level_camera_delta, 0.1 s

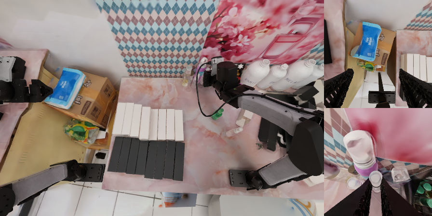R 219 578 420, -14 54 83, 99 0 17, 17. L -441 391 221, 1 87 49, 100 0 -2, 94. Camera 705, -2 93 36, 100 2 0

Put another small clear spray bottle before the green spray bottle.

R502484497503500501485 L500500500
